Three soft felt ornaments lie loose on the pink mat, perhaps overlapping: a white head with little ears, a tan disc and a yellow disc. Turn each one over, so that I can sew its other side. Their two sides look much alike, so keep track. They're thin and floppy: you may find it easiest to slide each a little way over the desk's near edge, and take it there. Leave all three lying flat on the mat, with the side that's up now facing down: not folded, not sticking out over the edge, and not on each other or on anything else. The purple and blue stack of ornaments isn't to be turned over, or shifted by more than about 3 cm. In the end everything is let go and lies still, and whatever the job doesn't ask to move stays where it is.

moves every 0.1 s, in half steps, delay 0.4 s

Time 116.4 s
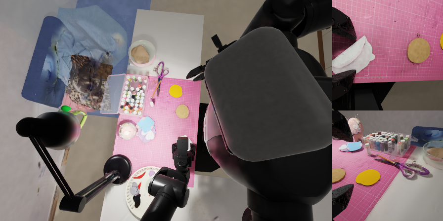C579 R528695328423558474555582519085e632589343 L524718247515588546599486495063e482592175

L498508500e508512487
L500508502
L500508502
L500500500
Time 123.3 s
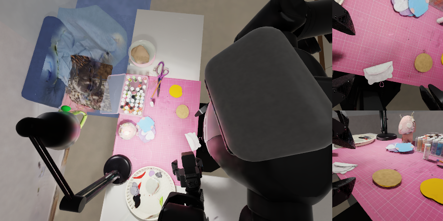C579 R539705281429548448539588528059e631604337 L522697228500592539599494514078e507580143

R507506468498494502500 L488486486498492502505
R505506471498494502500 L485486484499494504500
R505506471 L489488482498494502500e572528468
R503506469498496502500 L489488482498494502500e586546468
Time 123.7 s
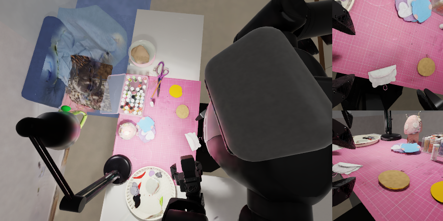C579 R540706276430547446538588528057e631606337 L521696225498593537599496516081e514580139

R505506469498496502500 L486486488499492504500
R504506475498496502500 L488486490499494504500
R502504477498496500494e493514505 L493492497e555540491
R500504478500496500494e491514508 L495496505e532524495
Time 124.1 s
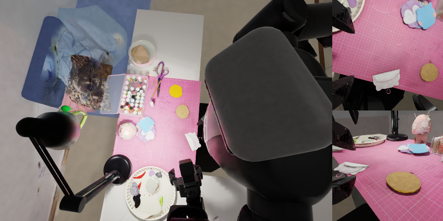C579 R542707269432546442535589529054e630608336 L518693219495594534598498520084e527585132

R503504479500496502495 L499498504
R505504481
R503504483498498500500
R501502484498498500500
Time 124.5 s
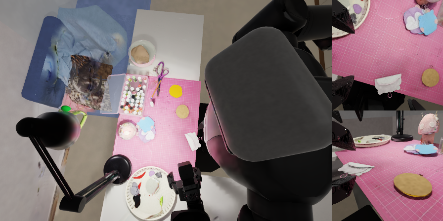C579 R543708265433545440534589530051e630610335 L517692218492594533597500523084e537591130

R500502486498496502500 Le494492501
R500502486 Le494490501
R500504488
R502502488e495508507
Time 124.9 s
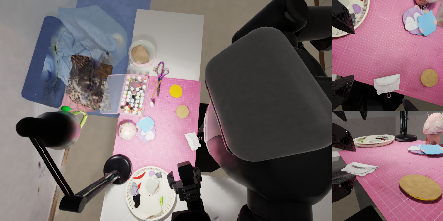C579 R544709262435544439532590530048e629612335 L517691218492594533597500523084e539592130

R500502490e494508511
R504502489500496500500
R502502489
R500502490
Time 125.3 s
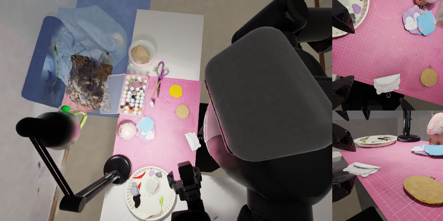C579 R544709260435544438531590530048e628613335 L517691218492594533597500523084e538591130

R500502490498498500500
R500504490
R500502490
R502502488500498502500
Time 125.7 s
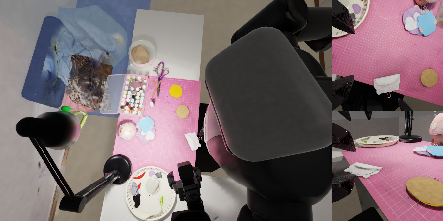C579 R544710258436543437531590531048e628614336 L517691218492594533597500523084e538591130

R501500492
R497500496
hold
hold
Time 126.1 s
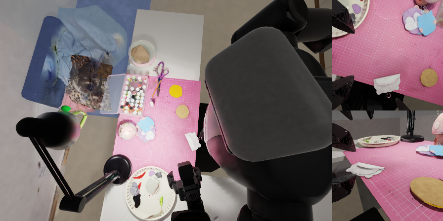C579 R545710256437543436530590531048e627615335 L517691218492594533597500523084e538591130

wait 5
R504510497494500503500
R507522495491500508500
R508532497491500508500
R506524497495500507500
R499524496493500507500
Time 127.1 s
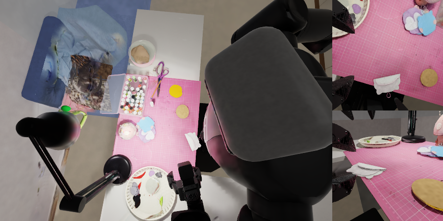C579 R545710255436541435528591529048e627617334 L517691218492594533597500523084e538591130

R497526492489500510500
R493530495489500510500
R495522497495500505500e476532504
R490512491e483520509
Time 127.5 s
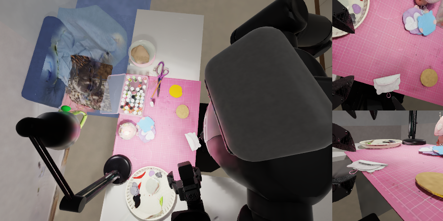C579 R546715254434533432523595524048e624623332 L517691218492594533597500523084e538591130

R490504486
R485502484
R486502486
R490500489
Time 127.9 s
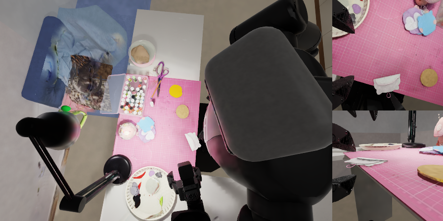C579 R545719252432527431518596519048e620629331 L517691218492594533597500523084e538591130

R492502491e489510508
R492502489e487512510
R492502489
R495502493
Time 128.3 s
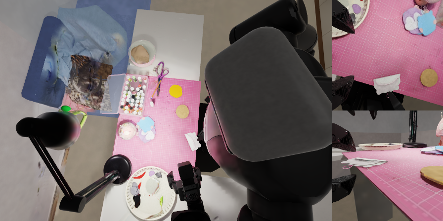C579 R542720250432526431518596519048e618631331 L517691218492594533597500523084e538591130

R493502495
R493502493
R493502493
R495502493e489510508
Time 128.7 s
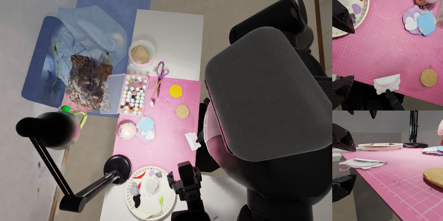C579 R540720248433526431518596519048e617632331 L517691218492594533597500523084e538591130

R497502494e490510512
R504502499500500500480
R505502507500500500480
R508502509500500500485
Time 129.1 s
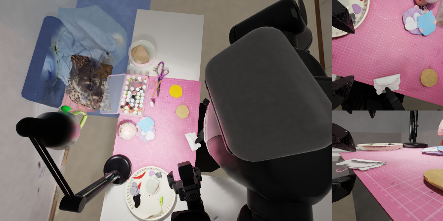C579 R539720246432526431518596519048e616633331 L517691218492594533597500523084e538591130

R506500509500500500474
R506502509500500500478
R505498507500500500477
R503494506500500498487
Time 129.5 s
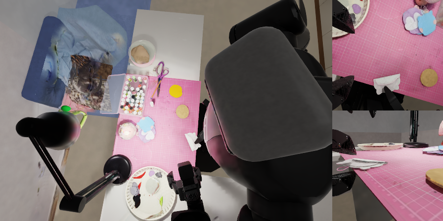C579 R540720246432526431518597519032e615633332 L517691218492594533597500523084e538591130

R503494506500500498492e498498514
R501498504500500500492
R502500500500500500492
hold
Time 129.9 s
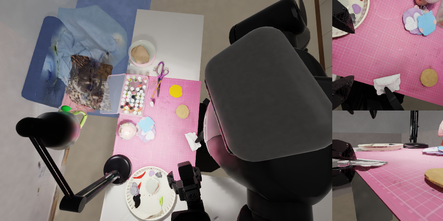C579 R540719247433526431518597519009e616633333 L517691218492594533597500523084e538591130

hold
hold
R494476499502490498492
R488450498504482497492
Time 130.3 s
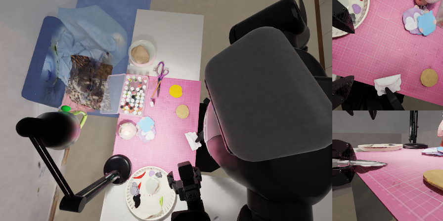C579 R540719248432526431518597519009e615633334 L517691218492594533597500523084e538591130

R474424500502474502492
R469416497502468500492
R462442500508478499492
R460466501510492498492e491498518
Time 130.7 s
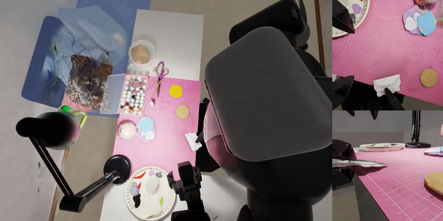C579 R540716247436528428519596520009e615632338 L517691218492594533597500523084e538591130

R471482497510496496492e498500502
R469484499510496496492
R469482497510496496492
R478488500506498499492
